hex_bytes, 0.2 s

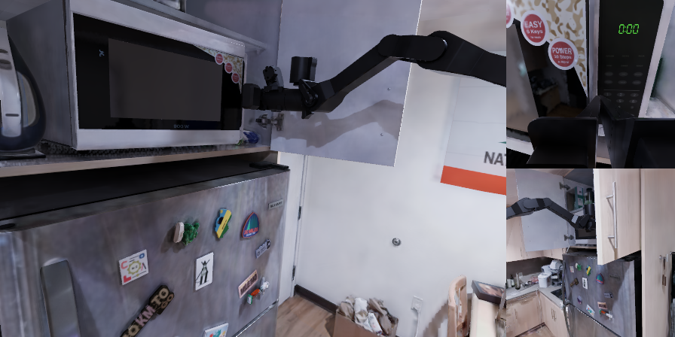R -32 -45 815, -85 -1 52, 52 1 85, 0. Camera 103, 1 19 98, 100 -5 0

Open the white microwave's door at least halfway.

7F37F278E7F87F0813FFF
